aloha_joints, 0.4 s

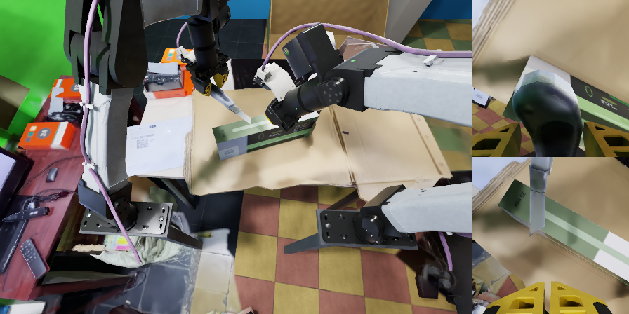R joints 38 78 46 -27 -8 -10, 246 -62 294, 33 42 -84, 77 -64 -2, 0. L joints -23 131 108 -74 6 -71, 376 103 237, -15 -5 -99, 74 -67 -8, 38. Camera -84 -2 742, 43 5 -90, 5 -100 -3
[-0.399, 2.290, 1.891, -1.288, 0.104, -1.232, 0.41, 0.657, 1.357, 0.809, -0.475, -0.135, -0.179, 0.00]

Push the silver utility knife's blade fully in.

[-0.406, 2.272, 1.929, -1.276, 0.131, -1.275, 0.17, 0.669, 1.360, 0.794, -0.421, -0.113, -0.169, 0.00]
